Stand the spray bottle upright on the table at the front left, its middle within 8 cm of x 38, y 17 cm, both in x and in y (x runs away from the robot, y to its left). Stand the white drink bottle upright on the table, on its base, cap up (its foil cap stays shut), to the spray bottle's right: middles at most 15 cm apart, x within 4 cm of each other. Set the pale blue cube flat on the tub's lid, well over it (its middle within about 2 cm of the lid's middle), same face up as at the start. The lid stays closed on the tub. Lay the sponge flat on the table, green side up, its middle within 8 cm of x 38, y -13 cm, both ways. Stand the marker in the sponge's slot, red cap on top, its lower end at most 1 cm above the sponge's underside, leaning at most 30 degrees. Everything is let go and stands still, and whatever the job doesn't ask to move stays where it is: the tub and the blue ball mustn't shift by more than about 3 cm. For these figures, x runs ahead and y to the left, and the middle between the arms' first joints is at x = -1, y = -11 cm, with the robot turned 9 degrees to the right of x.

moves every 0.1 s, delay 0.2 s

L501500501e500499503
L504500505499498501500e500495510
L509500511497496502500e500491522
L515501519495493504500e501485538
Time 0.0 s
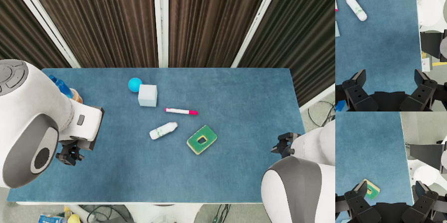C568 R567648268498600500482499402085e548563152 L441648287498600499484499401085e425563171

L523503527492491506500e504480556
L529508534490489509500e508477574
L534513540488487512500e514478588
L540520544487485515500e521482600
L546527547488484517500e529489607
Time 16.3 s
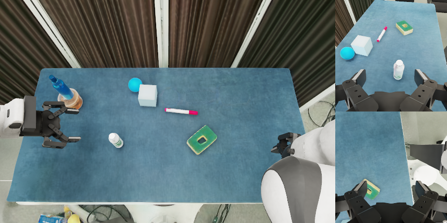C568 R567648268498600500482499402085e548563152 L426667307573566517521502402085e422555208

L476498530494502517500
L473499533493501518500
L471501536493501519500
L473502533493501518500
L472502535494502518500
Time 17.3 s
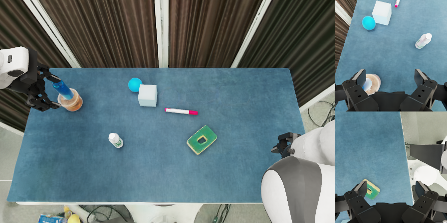C568 R567648268498600500482499402085e548563152 L409658330536593510520503402085e424557219

L471503533494500517500
L473504529494500515500
L476504524494500513500
L478505520494500511500
L480505515494500510500
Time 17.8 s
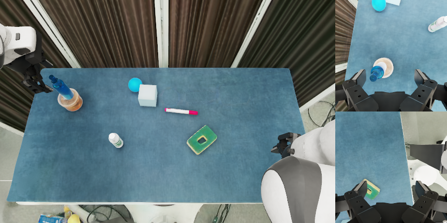C568 R567648268498600500482499402085e548563152 L401655342516599506520503402085e424559228

L484506509494501507500
L485506506494501506500
L486506504494500505500
L486505503494500505500
L486505503494500505500
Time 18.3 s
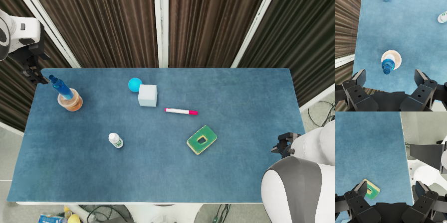C568 R567648268498600500482499402085e548563152 L397654349506600506519505402085e424560233

L486505503493500505500
L488506501493500505500
L489507499494500504500
L490507497494500502500
L491507495494500502500
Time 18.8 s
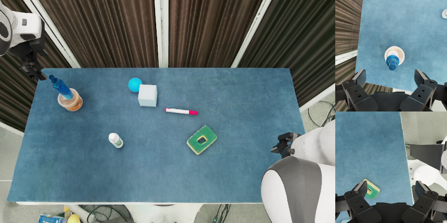C568 R567648268498600500482499402085e548563152 L395654352501600505519505402085e424561236

L491507494494500501500
L491507494494500501500
L491506495495500501500
L493505497497500501500
L496502499
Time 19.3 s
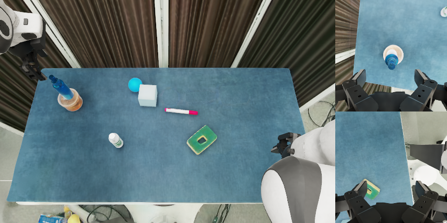C568 R567648268498600500482499402085e548563152 L395655351501600502519501402085e424562237

hold
hold
hold
hold
hold
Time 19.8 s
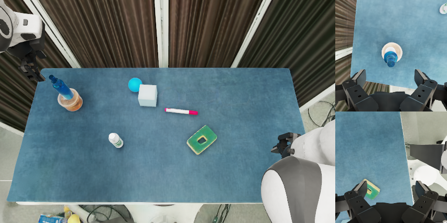C568 R567648268498600500482499402085e548563152 L393656351500600499519499402085e424563239

hold
L500506502
L500511505
L500523505
L500533505
L500539506
L501543505
L501539504
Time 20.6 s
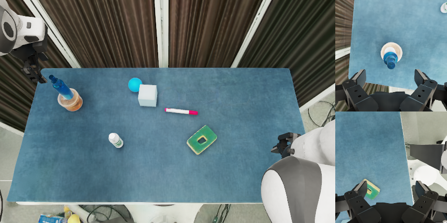C568 R567648268498600500482499402085e548563152 L393660351499600498519498402085e424564241

L502534503503501499500
L503524503503501499500
L504517503504501498500
L505509500504501498500
L506504497504500498500
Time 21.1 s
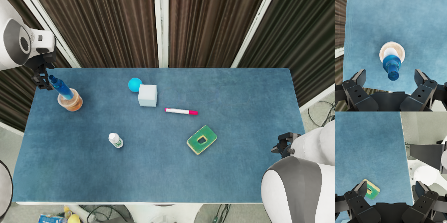C568 R567648268498600500482499402085e548563152 L392672351498600497519497402085e424566246

L506502497504500498500
L505501497504500498500
L505500498504500498460
L506500498503500498460
L506499498503500498460
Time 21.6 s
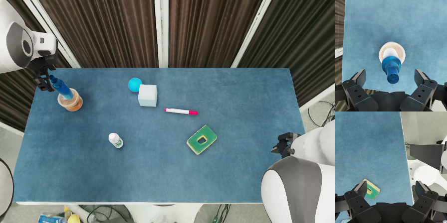C568 R567648268498600500482499402085e548563152 L392674351498600497519497402084e424566246

L506499498503500498460
L505499498503500498460
L504499498502501498460
L503500498502501498460
L501500499501501499468
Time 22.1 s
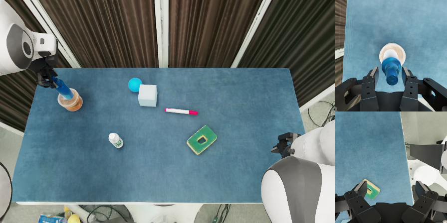C568 R567648268498600500482499402085e548563152 L393674351499600499520499402037e424566245

L500501500500501500476
L499501501500501500476
L499501501500500500476
hold
hold
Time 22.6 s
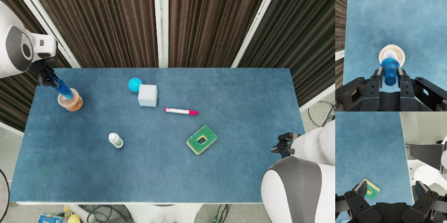C568 R567648268498600500482499402085e548563152 L394674350500600500519500402024e424565244

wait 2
L500494499
L500486497
L500469499
L499451501
L499456500
L498467500
L498482498
L497493497497500501490
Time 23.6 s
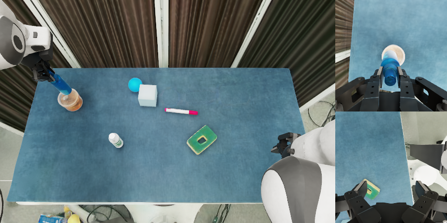C568 R567648268498600500482499402085e548563152 L394665351500600502519502402024e424564241

L497497497496500501490
L497497497497500501490
L496496499
L496497501
L496498501
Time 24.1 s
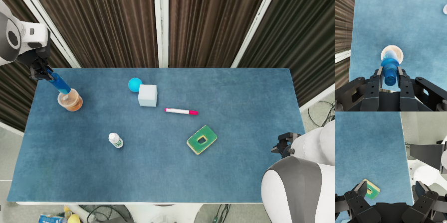C568 R567648268498600500482499402085e548563152 L394662350501600501519501402024e424563239

L497500502
L498501501
L499502501
L500502501
hold
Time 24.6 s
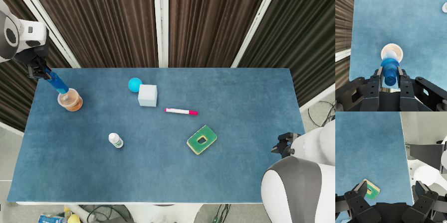C568 R567648268498600500482499402085e548563152 L393661350500600500518500402024e424563239

hold
hold
hold
hold
L504502495
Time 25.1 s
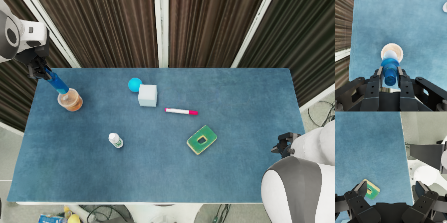C568 R567648268498600500482499402085e548563152 L393662351500600500518500402024e424563240

L507504489
L514509477
L521513465
L524513460
L527512455
L528511452
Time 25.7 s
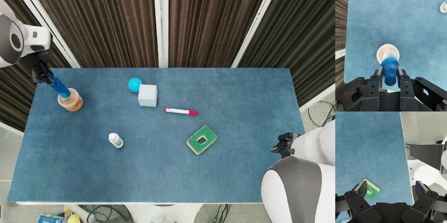C568 R567648268498600500482499402085e548563152 L395665346500600498519498402024e424562238

L529511450503500500490
L523508460503500500490
L524508459504500500490
L524510458504501500490
L527512454504501500490
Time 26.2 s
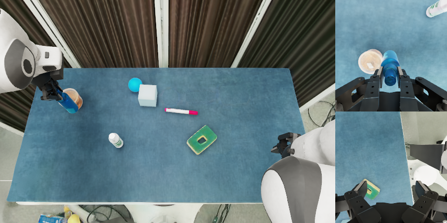C568 R567648268498600500482499402085e548563152 L403670333499600496519497402024e426559228

L523509462504501499490
L523509460504501499490
L524510459504500499490
L526512454504500500490
L522509462504500500490
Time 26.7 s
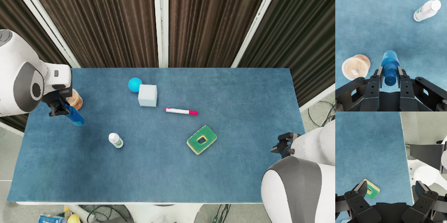C568 R567648268498600500482499402085e548563152 L410674322500600496519497402024e426556219

L523512462504501500490
L522514464504501500490
L521515466504501500490
L517519473504501499490
L513519480504500499490
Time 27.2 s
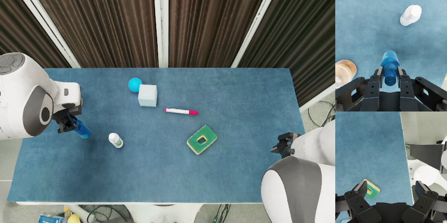C568 R567648268498600500482499402085e548563152 L416679310499600496519497402024e426555211

L510519486504500499490
L508514491503500499490
L507513494503500500490
L506513496
L506514497
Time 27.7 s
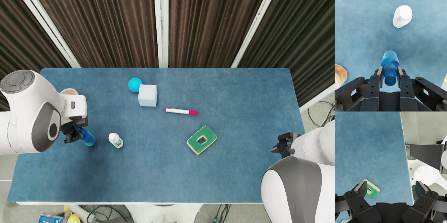C568 R567648268498600500482499402085e548563152 L419684305499600497519498402024e427555209

L505516497
L505514494
L505513492
L506510491
L505507492
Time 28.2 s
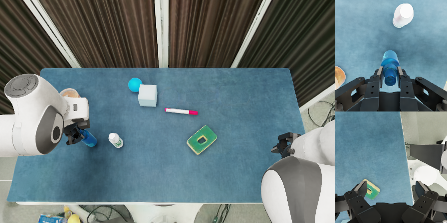C568 R567648268498600500482499402085e548563152 L419687304499600498519498402024e427555211

L505505494
L505504495
L505504496
L505504496
L504503495
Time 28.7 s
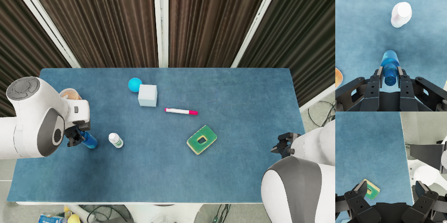C568 R567648268498600500482499402085e548563152 L420689303499600498520498402024e427555211

L503501496
L502499498
L501499498
L501499498
hold
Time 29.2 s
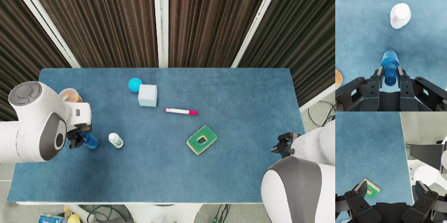C568 R567648268498600500482499402085e548563152 L421690303499600500519500402024e427555210

hold
hold
hold
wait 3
L499499501500500500534
L499499501500500500534
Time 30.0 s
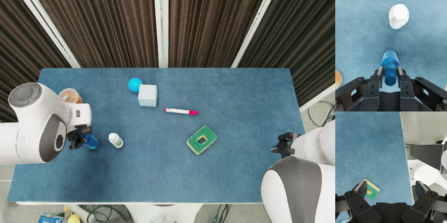C568 R567648268498600500482499402085e548563152 L421690302499600500519500402024e427555210

L499499501500500500534
L499500501500500500526
L499501500499500500516
L499502500499500500507
hold
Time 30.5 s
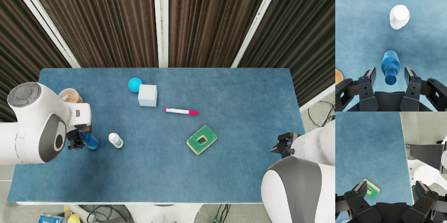C568 R567648268498600500482499402085e548563152 L421689302499600501519501402055e427555209

hold
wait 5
L500494498
L500486496
L500476497
L500467497
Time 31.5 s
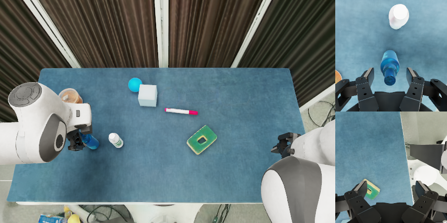C568 R567648268498600500482499402085e548563152 L421690302499600500519500402058e427555209

L503453500501501500527
L507442503502501500527
L517455513502502500524
L526472522502504500515
L533490527501504500505
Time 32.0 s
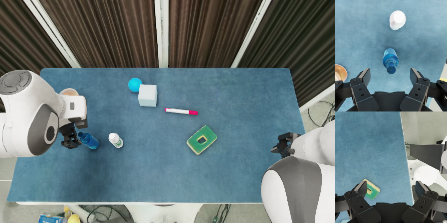C568 R567648268498600500482499402085e548563152 L421678303500600499519499402075e426555203

L537504530499504500500
L539513532498504499500
L540517536499504498500
L534515531499503498500
L534515533500503498500
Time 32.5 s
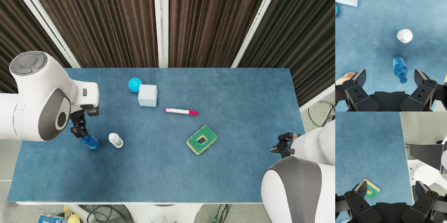C568 R567648268498600500482499402085e548563152 L431674312498600500513500401085e428555207

L535514535501503498500
L538514538502503498500
L533512533502502498500
L535514533501502498500
L536514535501503498500
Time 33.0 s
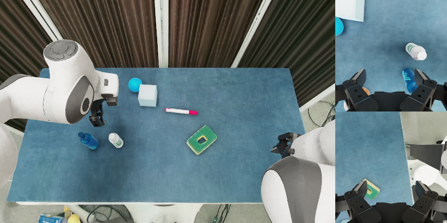C568 R567648268498600500482499402085e548563152 L442679322498600499507499400085e431557221

L539515538501503497500
L534512533502502497500
L535513534502502497500
L536514535502503498500
L539514537502503498500
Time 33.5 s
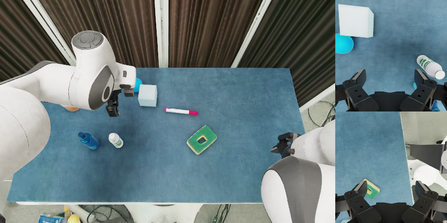C568 R567648268498600500482499402085e548563152 L452683332498600498502498400085e435560233

L534512533502503498500
L534512532501502498500
L531511531501502498500
L530509530501502498500
L527508526501502498500
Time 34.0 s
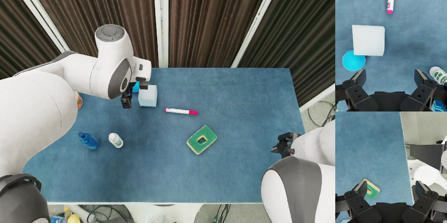C568 R567648268498600500482499402085e548563152 L463688342498600499497499400085e439565243

L524506522
L520504517
L517502514500501498500
L515501511
L514500510
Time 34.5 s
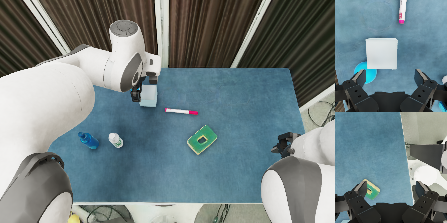C568 R567648268498600500482499402085e548563152 L470692350498600500494500400085e442570250

L514500509
L514500509500501499500
L514500508
L512499506
L509498505
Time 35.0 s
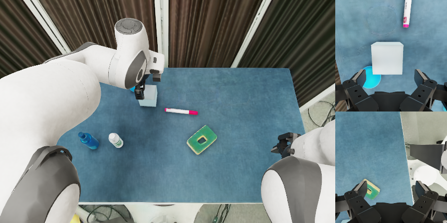C568 R567648268498600500482499402085e548563152 L473693353499600500493500400085e444572253

L507497503
L506496503
L505496502
L505496502
L505497501
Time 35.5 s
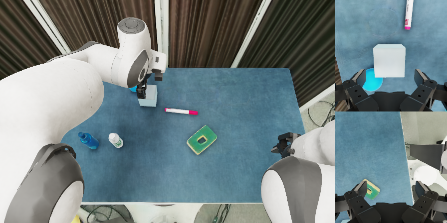C568 R567648268498600500482499402085e548563152 L474693354499600500493500400085e444573254

L504498501
L503499500
L502500500
hold
hold
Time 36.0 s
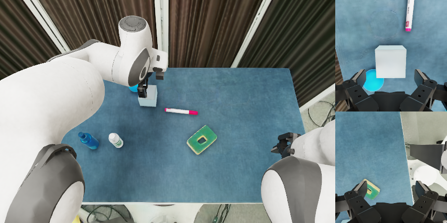C568 R567648268498600500482499402085e548563152 L475692354499600500493500400085e444573254

hold
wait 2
L501506503
L501511506
L501523506
L501532505
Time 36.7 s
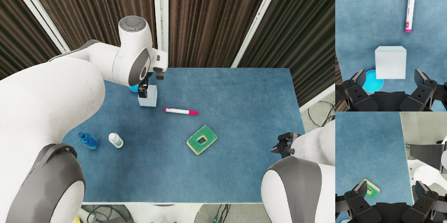C568 R567648268498600500482499402085e548563152 L475693354499600500493500400085e445574255

L501538505
L501541505
L501537506
L501532506
L501522507
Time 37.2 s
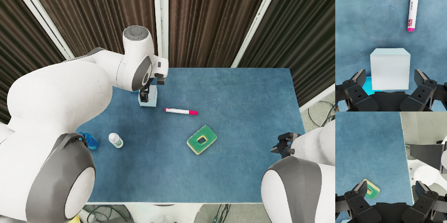C568 R567648268498600500482499402085e548563152 L475704354499600498493498400085e446578259

L501513507
L500505503
L499500500
L499498500
L499498499
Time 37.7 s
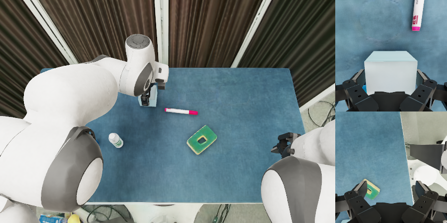C568 R567648268498600500482499402085e548563152 L475712354499600498493497400085e447582263

L499498499
L499498499
L499498499502500499460
L499498499502500499460
L498499498502500499460
L498498498502500499460
L498499497501500500460
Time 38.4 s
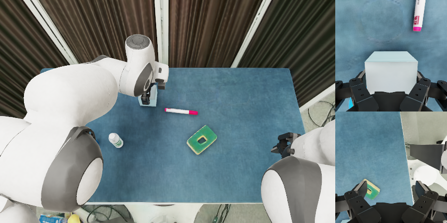C568 R567648268498600500482499402085e548563152 L476712355499600499493499400069e447582263

L498499497500500500460
L498499498500500500460
L498499499
hold
hold
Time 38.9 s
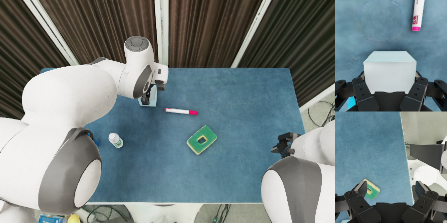C568 R567648268498600500482499402085e548563152 L475712354500600500493500400065e447581262

hold
L506492496
L512485491
L513468489
L512453489
L508442493
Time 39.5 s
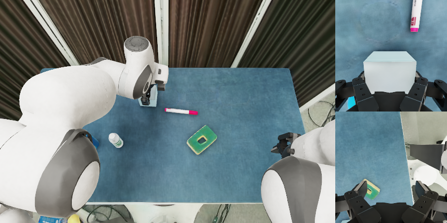C568 R567648268498600500482499402085e548563152 L476710353500600501493501400065e446580261

L505437496
L502454496
L501473496
L501491497497500502490
L501502497497500502490
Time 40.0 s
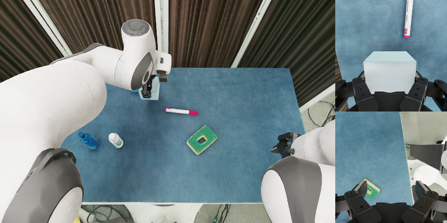C568 R567648268498600500482499402085e548563152 L479691353501600502493503400065e445572253

L502504497497500502490
L502504498497500502490
L502503500
L502502502
L501501505
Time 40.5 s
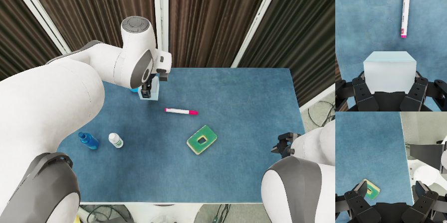C568 R567648268498600500482499402085e548563152 L479690351500600500493500400065e444571251

L500500506
L499500505
L499500503
hold
hold
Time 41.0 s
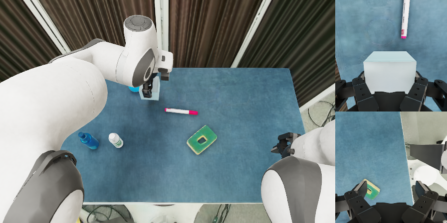C568 R567648268498600500482499402085e548563152 L480690352500600499493499400065e445572252

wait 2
L491499499
L483499499
L469498498
L458498496
L453497494
L449495492
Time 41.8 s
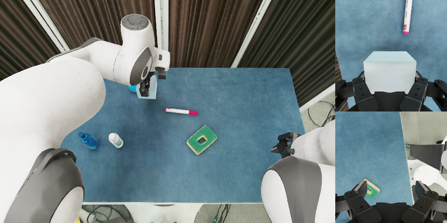C568 R567648268498600500482499402085e548563152 L475691353498600499494499400065e444572253

L449493491501502498490
L450492490501503498490
L463493489502503497490
L464494490502503497490
L463494490502503497490
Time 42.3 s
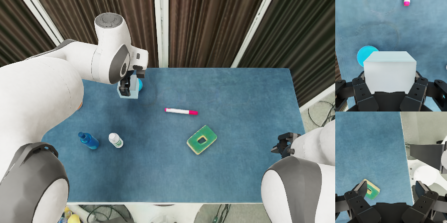C568 R567648268498600500482499402085e548563152 L457690353497600498495498400065e440571252

L458495491502503497490
L466495492503502497490
L464495492503502497490
L462495492503502496490
L458495492503503496490
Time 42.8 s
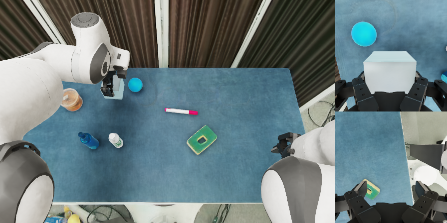C568 R567648268498600500482499402085e548563152 L442690352496600497495497400065e435569250

L467496493503502496490
L466496493503502496490
L465496493503502496490
L461495493503502496490
L469496493503502496490
